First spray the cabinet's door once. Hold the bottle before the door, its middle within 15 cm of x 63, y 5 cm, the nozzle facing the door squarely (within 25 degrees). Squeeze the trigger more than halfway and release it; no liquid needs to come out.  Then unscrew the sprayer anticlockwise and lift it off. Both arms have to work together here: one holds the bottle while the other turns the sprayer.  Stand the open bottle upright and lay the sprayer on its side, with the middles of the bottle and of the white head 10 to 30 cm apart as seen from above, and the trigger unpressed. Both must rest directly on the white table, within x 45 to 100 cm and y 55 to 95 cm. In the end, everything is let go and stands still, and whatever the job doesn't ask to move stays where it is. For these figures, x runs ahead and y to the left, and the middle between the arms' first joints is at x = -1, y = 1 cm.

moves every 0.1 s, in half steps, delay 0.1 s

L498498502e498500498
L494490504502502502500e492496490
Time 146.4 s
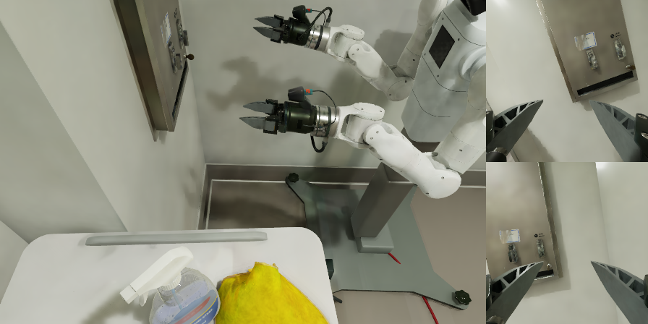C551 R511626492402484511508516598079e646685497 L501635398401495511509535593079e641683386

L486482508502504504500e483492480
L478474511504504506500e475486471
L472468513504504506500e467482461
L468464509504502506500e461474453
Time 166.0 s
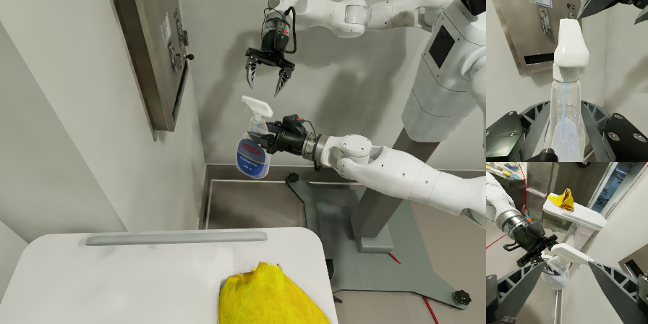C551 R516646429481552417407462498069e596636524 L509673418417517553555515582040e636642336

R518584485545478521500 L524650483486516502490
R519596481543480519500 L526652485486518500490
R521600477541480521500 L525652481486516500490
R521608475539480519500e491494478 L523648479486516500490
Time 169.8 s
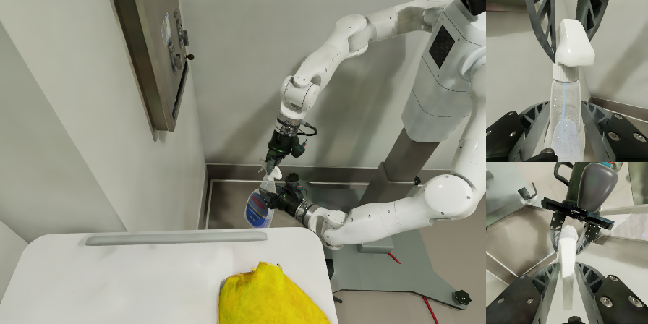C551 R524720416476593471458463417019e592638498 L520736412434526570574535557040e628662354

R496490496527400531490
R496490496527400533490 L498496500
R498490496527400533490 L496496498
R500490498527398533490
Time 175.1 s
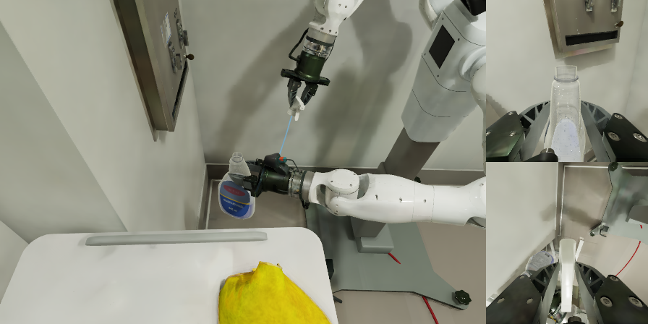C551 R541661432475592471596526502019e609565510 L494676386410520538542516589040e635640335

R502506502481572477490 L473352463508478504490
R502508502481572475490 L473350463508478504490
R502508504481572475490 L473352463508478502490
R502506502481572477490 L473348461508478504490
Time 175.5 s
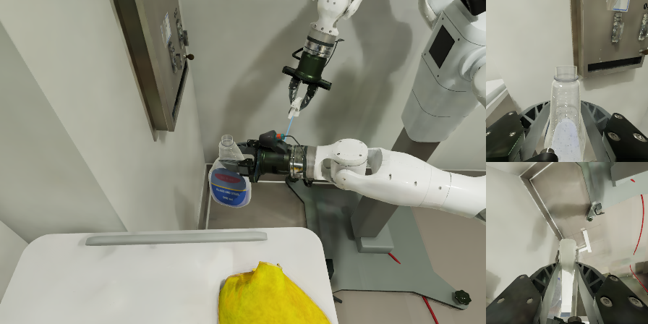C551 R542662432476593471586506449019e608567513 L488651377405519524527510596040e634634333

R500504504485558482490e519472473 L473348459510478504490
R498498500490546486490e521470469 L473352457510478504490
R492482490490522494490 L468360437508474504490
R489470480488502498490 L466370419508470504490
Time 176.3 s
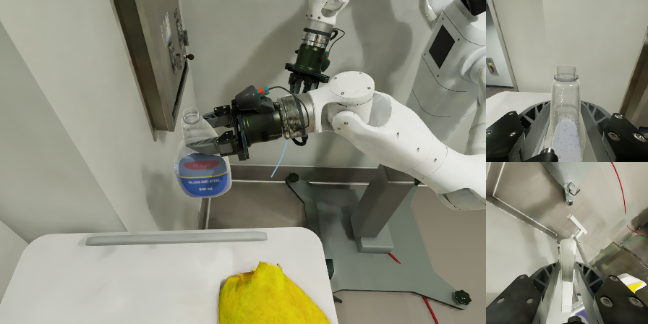C551 R539652425481587455563476426019e608567513 L475608349402518489489501599040e617629341

R475442461470492495490 L466480369502468500490
R475442461470492493490e482520499 L472486373500470500490
R473444461470494493490e482520491 L482492372500472500490
R475446459472492495490 L490498376502476500490
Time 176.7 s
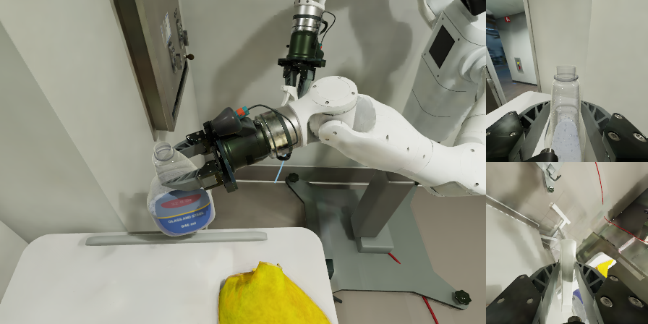C551 R535638416488576436566458437019e605572515 L469605323407518468468501595040e610625346

R479444455472492495490 L498504378502478500490
R475448459472492493490 L504508380500478500490
R477446457472492493490 L511512386500480500490
R475450457472492493490e475528461 L515516388500482500490
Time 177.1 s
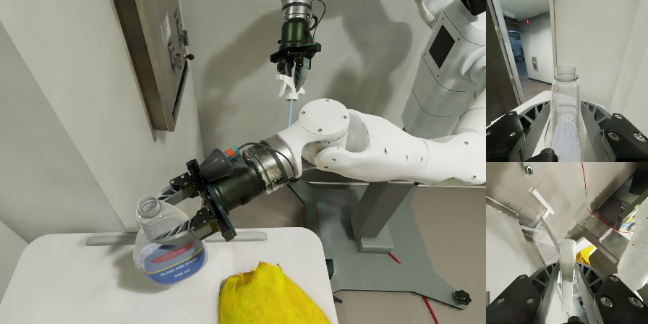C551 R531625407495561421568444452019e600577512 L468607299413518454454500589040e606620349

R481458459476492495490e479524457 L517520391500484500490
R483464462480494497490 L517526395500484500490
R489474470484494496490 L510540436500490500490
R491488482490496498490 L505554472
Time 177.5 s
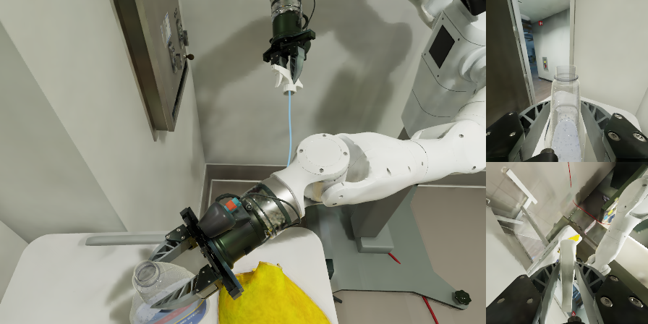C551 R528614400501547412568435466019e596582505 L471611279418517445444501583040e603616351

R496500490 L500548496
R498502494e504492486 L502536498
R498504498e506488486 L502514500
R502498496 L500506502
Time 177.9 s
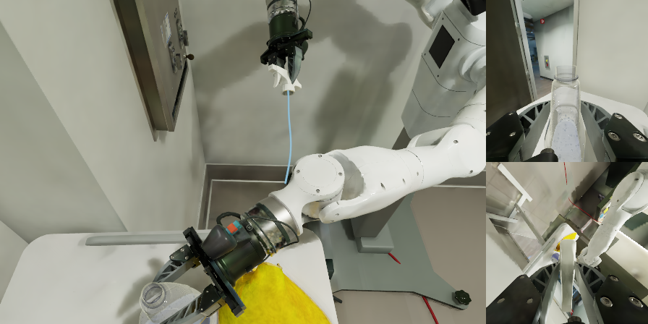C551 R526614399502544410567433469019e595583502 L471620277419518445444501583040e603619351

R502496496
R500500498
hold
hold
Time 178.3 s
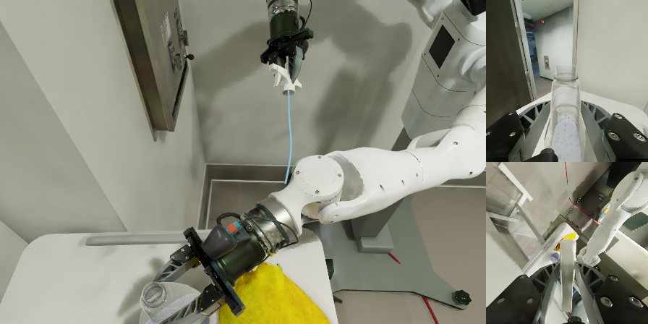C551 R527613398502544410568433469019e596582502 L471621277419518445444501583040e603620351

hold
hold
hold
L500500500500500500531
L500500500500500500531
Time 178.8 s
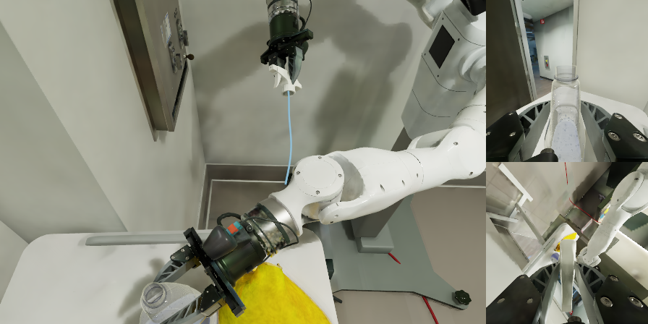C551 R527614398502544410568433469019e596582501 L471621277419518445444501583041e604620351

L500500500500500500527
L500502498500500500507
hold
hold
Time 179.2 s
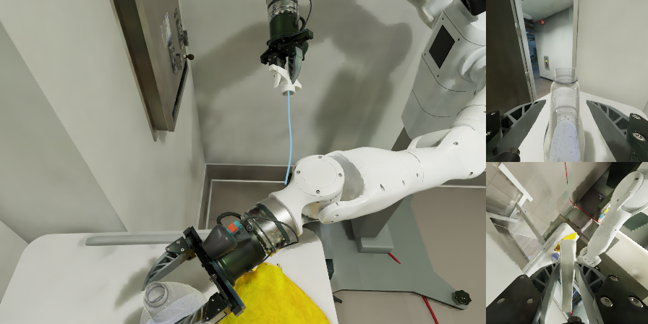C551 R527614398502544410568433469019e596582501 L471620277418517445444500583069e604620351

hold
L514498512
L531494523
L553488542
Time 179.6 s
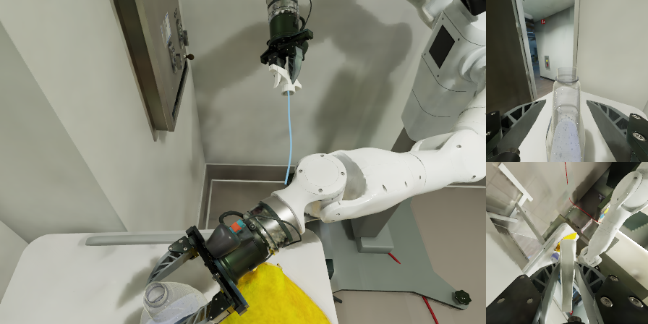C551 R527613398502544410568433469019e596582501 L473620278419517444443500582069e607622348

L568488558
L574484572496510502500
L572486582492518502500
L567490592486530506500
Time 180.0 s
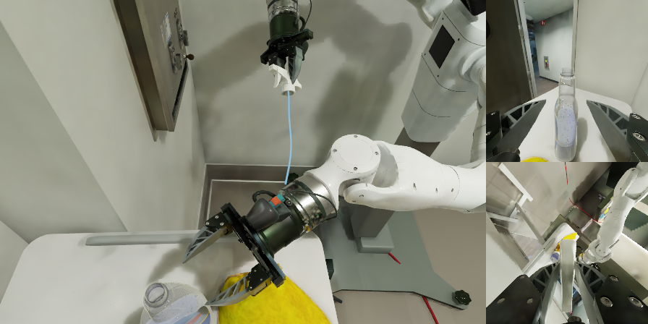C551 R527613398502544410568433469019e596582501 L487616288417516447446499584069e624627337

L561494602482540509500
L557506602480546507500
L553508602480546507500
L553516596480546505500
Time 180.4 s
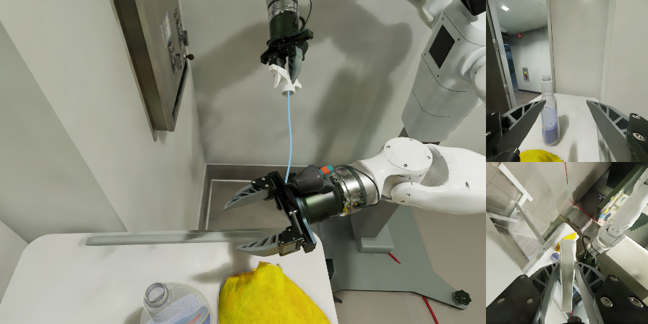C551 R527613398502544410568433469019e596582501 L499612308404503471471505596069e649615328

L551520599480546505500
L553516592480546507500
L553512592482546507500
L553508588482544509500
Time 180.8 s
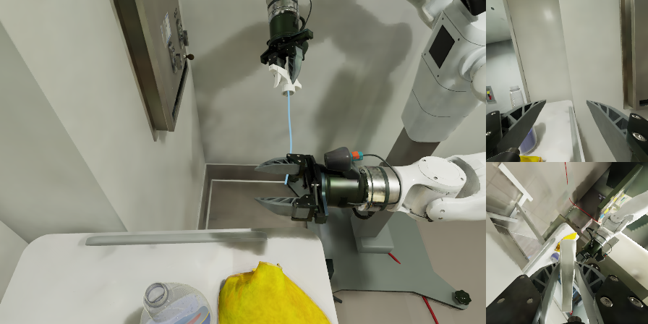C551 R527613398502544410568433469019e596582501 L509612329400495506505518598069e661599329

L553500590482544511500
L553502590482546511500
L551498585482544511500
L548496583484544510500
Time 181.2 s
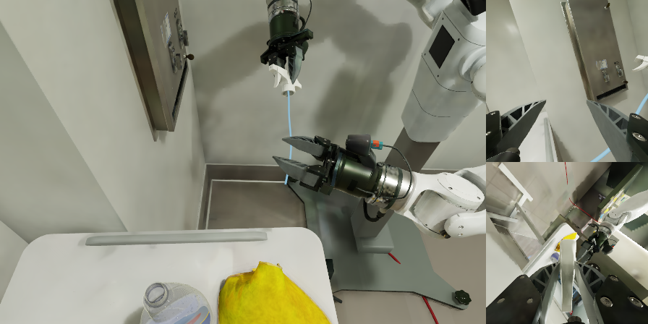C551 R527613398502544410568433469019e596582501 L520612349409490540535532588069e664597330

L551496589484546510500
L549494587484544512500
L549490589484544514500
L535496585482546515495
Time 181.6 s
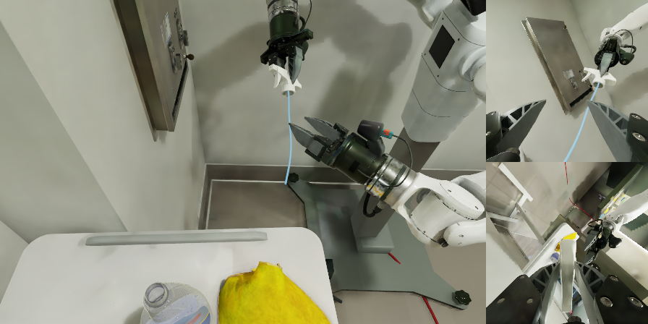C551 R527613398502544410568433469019e596582501 L531612368428490569558545568069e661602329

L522502581482546513495
L496508562488538512487
L479510547490534512490
L475510529494524508490
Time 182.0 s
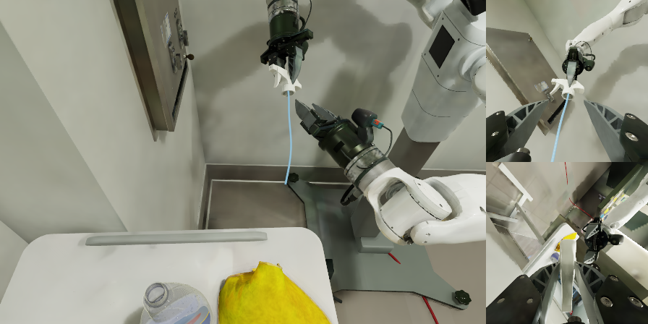C551 R527613398502544410568433469019e596582501 L535615384454496589572557540058e650615328

L476498517498514506494
L488496504498506504500
L494494500
L498496496
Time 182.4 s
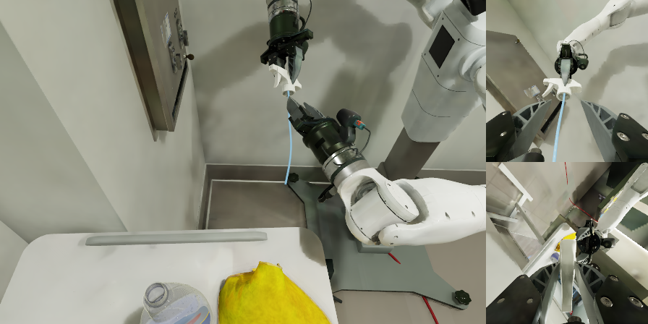C551 R527613398502544410568433469019e596582501 L532616387463497593574560532050e638625330

hold
hold
L494498510
L487498522498502500500
L483496537
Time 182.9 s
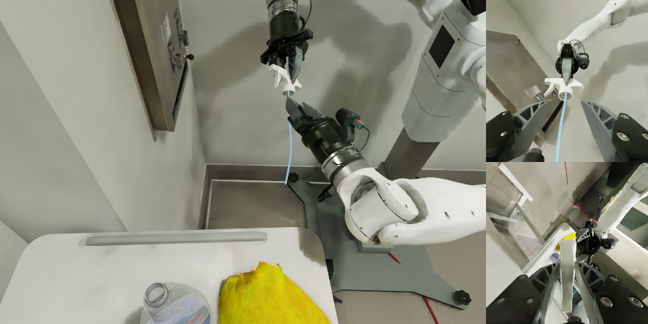C551 R527613398502544410568433469019e596582501 L531616388463497593574560531050e637626331

L479494543500504502500
L485496538
L489498532
L493500520
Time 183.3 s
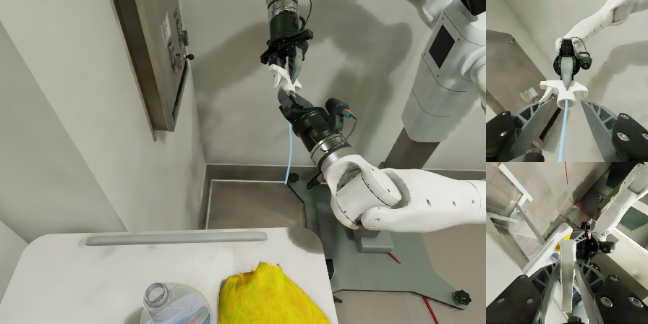C551 R527613398502544410568433469019e596582501 L527616395464497593573561530050e633628332

L497502518
L498502510500500500460
L500500506500500500460
L500502502500500498464
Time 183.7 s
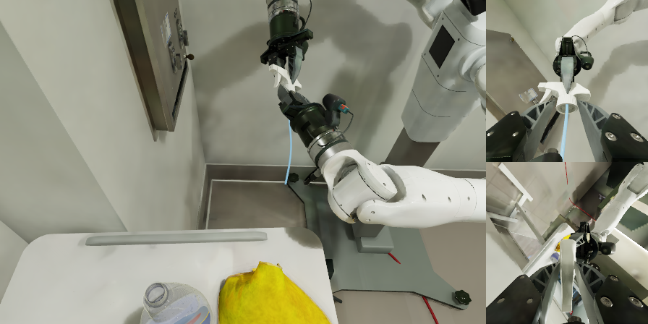C551 R526613398502544410568433469019e596582501 L526615397464497593573561530035e632628333

L500502502500500498468
L500502502500500500468
L500502502500500500468
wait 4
R502502500500500500531
R502500500500500500531
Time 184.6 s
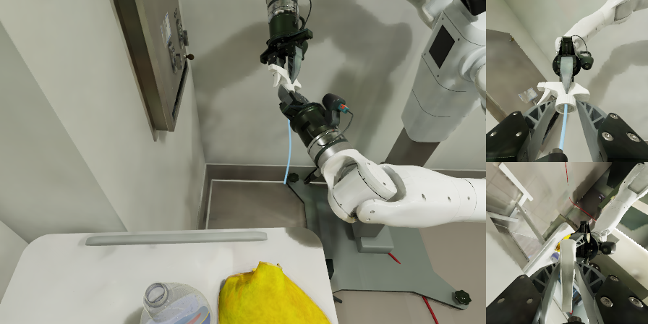C551 R527614398502544410568433469022e596582501 L526615398464497593573561530033e632628333

R500500500500500500525
R496498502500502500507
R496498500
hold
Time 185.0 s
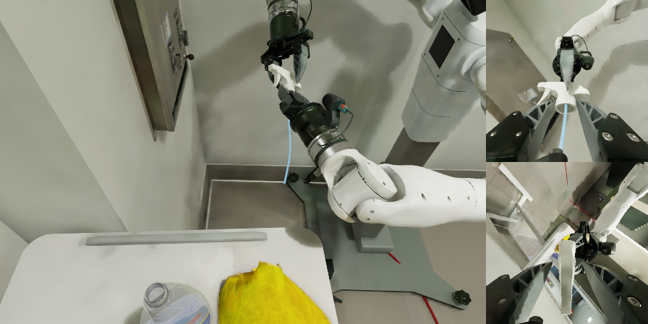C551 R527614398502544410568433469049e596582501 L526616398464497593573561530033e632628333

hold
R500496510
R501490522
R497480540 L489498480502492496490
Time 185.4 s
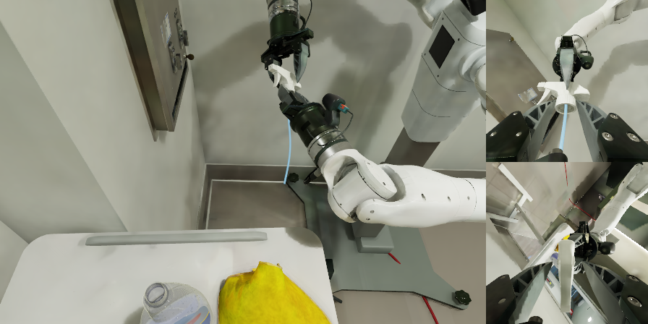C551 R527613399502544410568433469049e596582502 L526616398464497593573561530033e633628333

R496476552 L479496463504482490490
R494476552 L460502437507468482490
R493478546e512482512 L448510426511458478490
R495484534e510482502 L444524422511456476490
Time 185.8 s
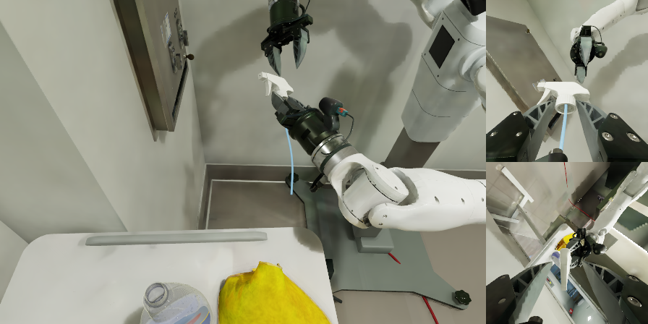C551 R527609408503544410567433469049e597580506 L520615388449496586572553545033e637625331

R497484520 L444530428509456476490
R500488508 L442532430511456476490
R496498504 L444530432511456476490
R496500504 L444530432511456476490
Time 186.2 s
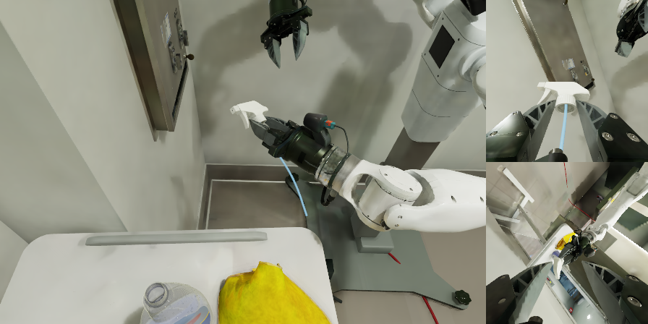C551 R527607411502544410568433469049e599578507 L507619372423500564560537572033e644620328

L444526432511456478490
Re504490486 L444524432511458478490
Re505488482 L442520434511458478490
R502498496 L440512434511456480490
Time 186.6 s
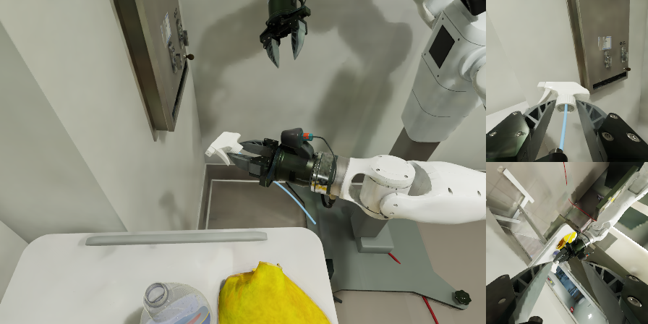C551 R526607412502544410567433469049e599577506 L495627356407512536538521590033e643621329

R502496496 L440510434511456480490
L440510430513456480490
L440508428513454482490
L440512424513454482490
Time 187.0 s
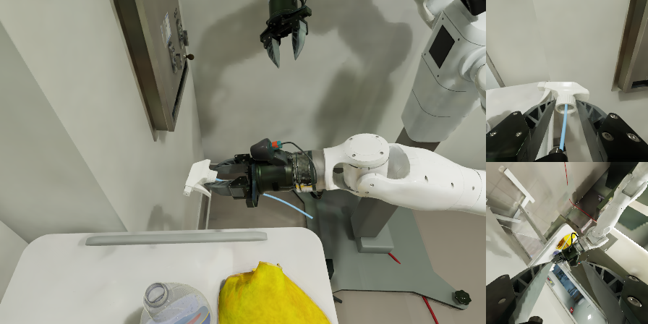C551 R526607411502544410567433468049e599576505 L483632342404526506509510599033e632627333

Re504492484 L440520426513456480490
Re504492484 L448532420511458482490
L456544421511460482490
L468556423510466484490
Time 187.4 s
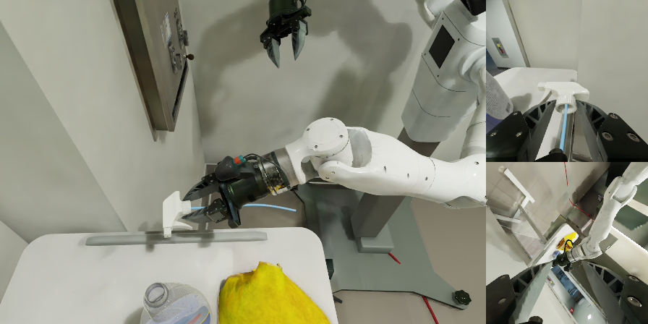C551 R526607411502544410567433469049e600575504 L472639326411540479479503598033e615630343

R498502504 L472558429510470486490
R498502504 L478562435508474488490
L480558447506480490490
Re504494484 L485552464504488494490
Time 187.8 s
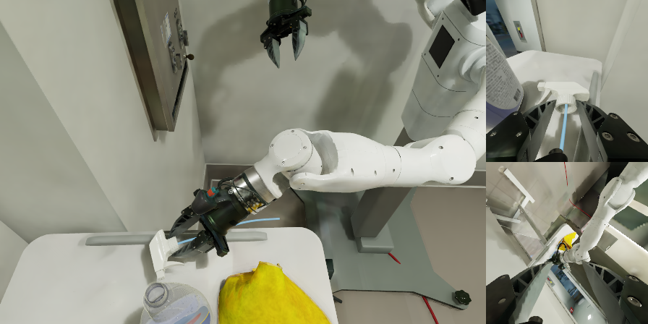C551 R526607412502544410567433469049e600575503 L466651313421550465460501592033e602627354

Re503494482 L489544478502494498490
R502500496 L496530490
L500518496
R498500502 L500508498
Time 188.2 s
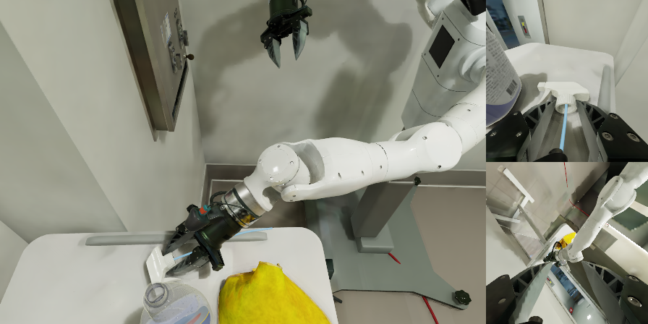C551 R527607411502544410568433469049e601574502 L464659310423552463457500590033e598625359

R498500502 L500508500
L502504498
hold
hold
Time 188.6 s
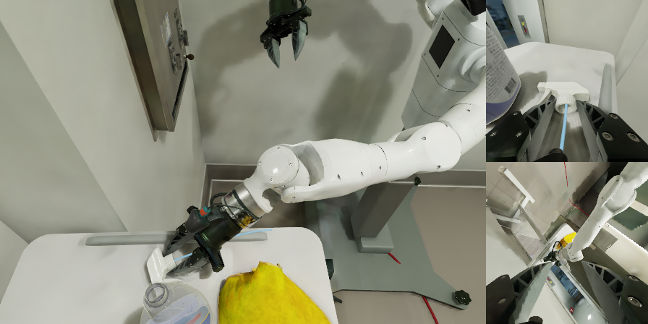C551 R526607411502544410567433469049e601574501 L464660310423552463457500590033e598625360

hold
hold
L500500500500500500516
L500500500500500500516
L500500500500500500514
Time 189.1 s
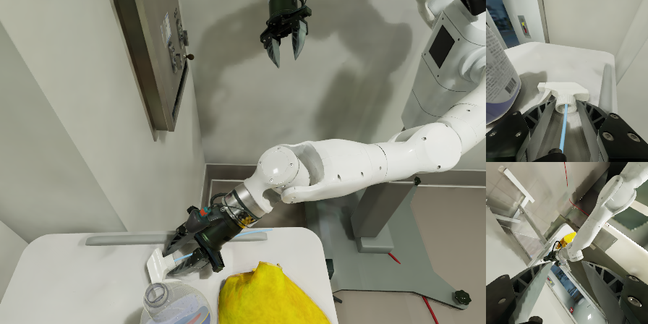C551 R526607411502544410567433469049e601574501 L464660310423552463457500590039e598625359

hold
hold
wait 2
L506492504
L514484508
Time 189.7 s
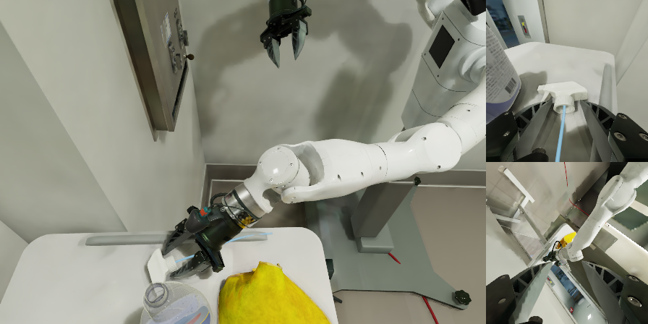C551 R526607411502544410567433469049e601574501 L464659310423552463457500590047e598626359

L526468515
L537458521498502502500
L543438527494502510500
L549430531492502516500
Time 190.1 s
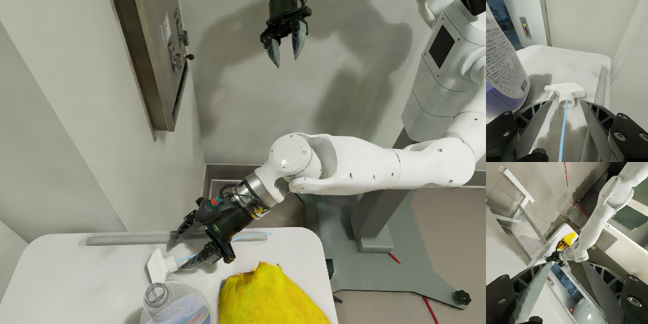C551 R526607411502544410567433469049e601574501 L470652312422550462456501590047e605630352

L547434533493502518500
L543440527493502518500
L533458521492502512500
L524470513494502508500
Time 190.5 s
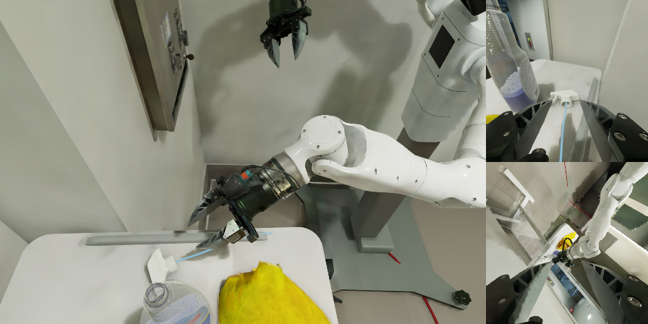C551 R526607411502544410567433469049e601574501 L479640317417539460456500590047e616635344

L510486510
L504494502
hold
hold
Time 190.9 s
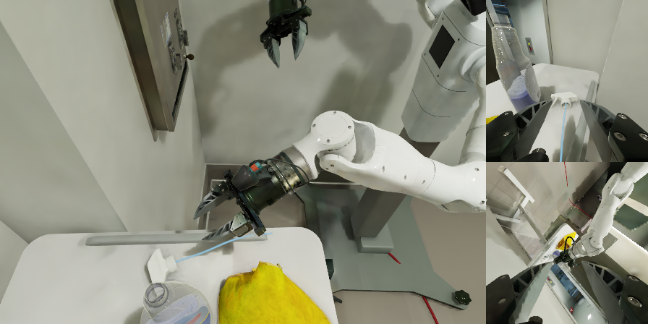C551 R526607411502544410567433469049e601574501 L482637318416536460457501590047e619635342

hold
hold
hold
hold
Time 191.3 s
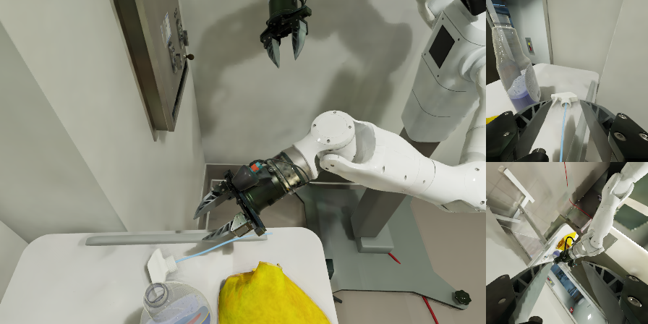C551 R526607411502544410567433469049e601574501 L482637318416536460457501590047e619635342

hold
hold
hold
hold
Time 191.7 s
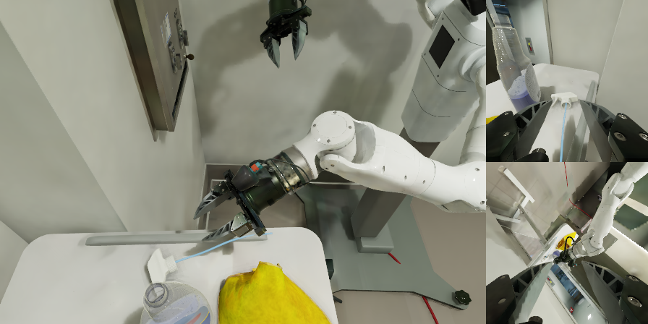C551 R526607411502544410567433469049e601574501 L482637318416536460457501590047e619635342

hold
hold
hold
hold
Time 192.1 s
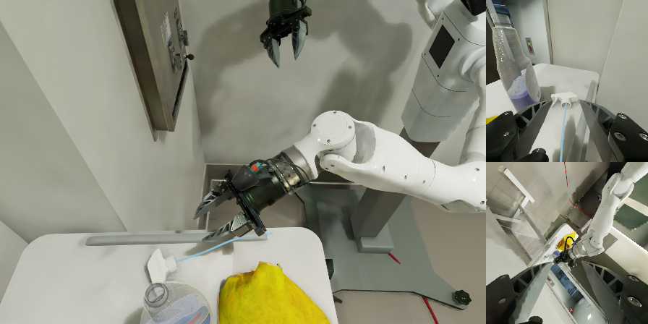C551 R526607411502544410567433469049e601574501 L482637318416536460457501590047e619635342

done
